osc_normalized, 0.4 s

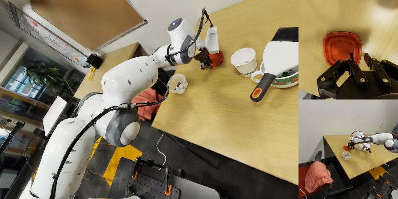R 777 -205 26, 16 2 -99, -99 -7 -16, 34. Camera 214 -519 636, 38 71 -59, 25 -69 -67

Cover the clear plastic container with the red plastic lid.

[-0.001, -0.003, -0.019, 0.002, -0.002, -0.006, 0.23]
